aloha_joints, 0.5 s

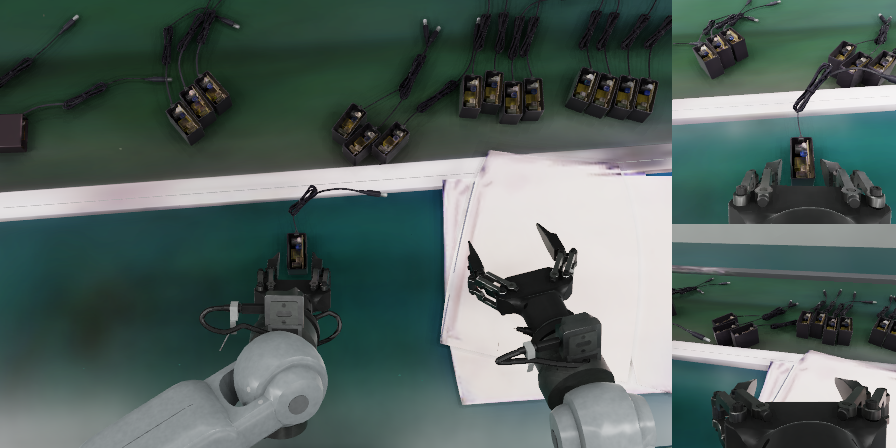R joints -95 80 33 120 6 -30 -6, 416 -205 103, 81 15 -57, 18 -98 0, 89. L joints 45 -58 34 -105 -71 22 -63, 422 58 38, 64 -5 -77, -7 -100 0, 45. Camera 166 25 1252, 24 -2 -97, -8 -100 0
[0.782, -1.007, 0.589, -1.828, -1.232, 0.386, -1.108, 0.51, -1.652, 1.391, 0.569, 2.086, 0.105, -0.528, -0.111, 1.00]

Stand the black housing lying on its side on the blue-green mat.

[0.775, -1.022, 0.589, -1.804, -1.233, 0.382, -1.106, 0.00, -1.652, 1.391, 0.569, 2.086, 0.105, -0.528, -0.111, 1.00]
